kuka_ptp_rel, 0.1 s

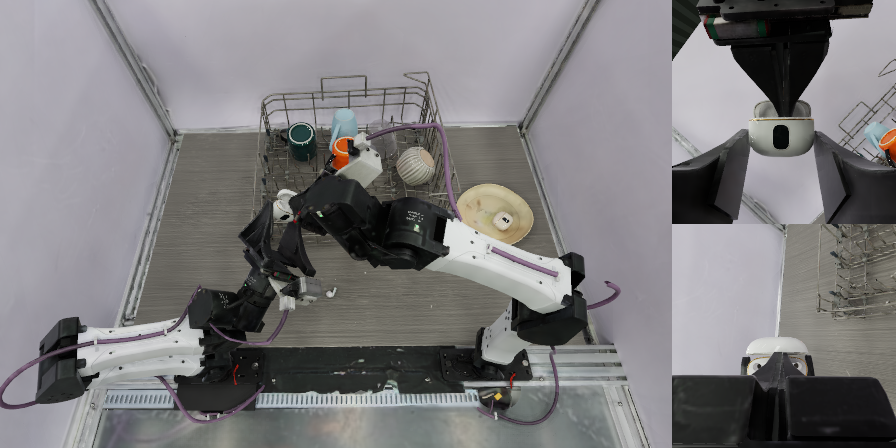R joints 74 92 110 -47 41 70, 201 90 396, 80 47 -37, 7 -69 -72, 0. L joints -72 43 19 61 -32 83, 183 116 374, 70 -49 52, 10 -66 -75, 54. Camera -172 10 941, 51 2 -86, -1 -100 -3

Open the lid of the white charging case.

R: PTP_REL {A1 0.01, A2 -0.08, A3 -0.03, A4 -0.10, A5 0.16, A6 0.05}
L: PTP_REL {A1 -0.16, A2 0.26, A3 -0.02, A4 0.26, A5 -0.01, A6 0.03}
L: GRIP(43.0)
